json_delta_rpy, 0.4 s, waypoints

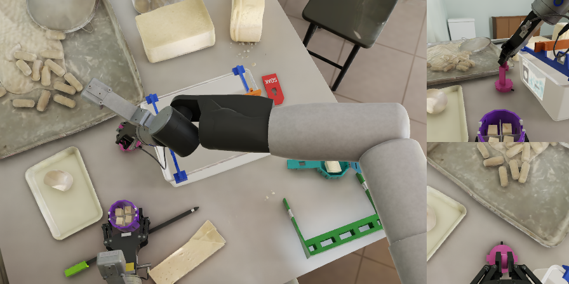R 569 87 88, 49 36 -79, 61 -80 1, 8. L 391 150 32, 92 -23 -31, -24 -97 0, 60. Camera 181 27 968, 30 -12 -94, -38 -93 0

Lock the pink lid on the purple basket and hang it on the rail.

{"right": {"position": {"x": -13.9, "y": 4.0, "z": 56.2}, "rotation": {"roll": -0.2, "pitch": 0.2, "yaw": 2.6}, "grip": 0.00}, "left": {"rotation": {"roll": -0.2, "pitch": -0.1, "yaw": 0.0}, "grip": 0.77}}
